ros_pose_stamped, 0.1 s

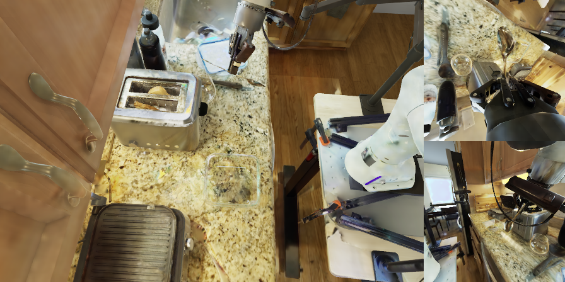R 481 -135 242, 22 55 -81, -34 82 47, 10. Camera 494 400 828, 4 -46 -89, -100 -9 0
pose: {position: {x: 0.4808, y: -0.1347, z: 0.2421}, orientation: {x: -0.135, y: 0.940, z: 0.270, w: 0.156}}
gripper: {position: 0.0105}

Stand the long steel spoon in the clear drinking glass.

pose: {position: {x: 0.5103, y: -0.1693, z: 0.2494}, orientation: {x: -0.113, y: 0.924, z: 0.258, w: 0.260}}
gripper: {position: 0.0001}
